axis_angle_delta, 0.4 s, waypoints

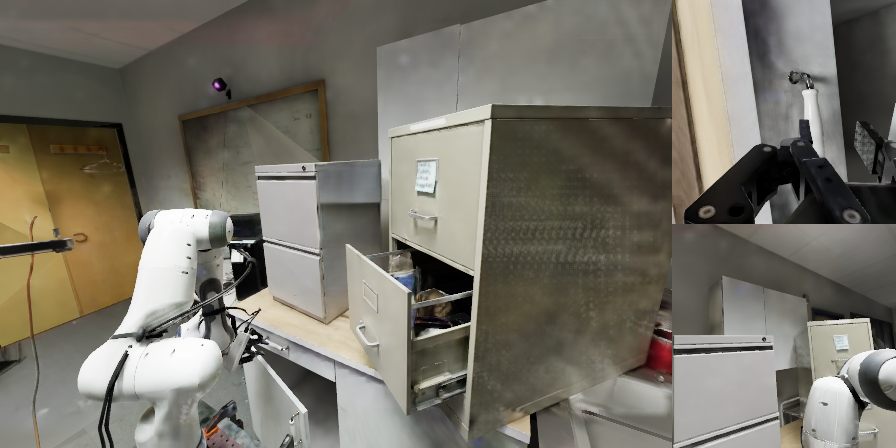R 455 245 -50, 79 -23 -57, -55 15 -82, 39. Camera -176 -565 690, 81 54 -23, 54 -84 -5

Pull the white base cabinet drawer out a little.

position: 0.8 2.4 -0.3; rotation: -0.56 -0.42 0.71 9.8; gripper: 4.0
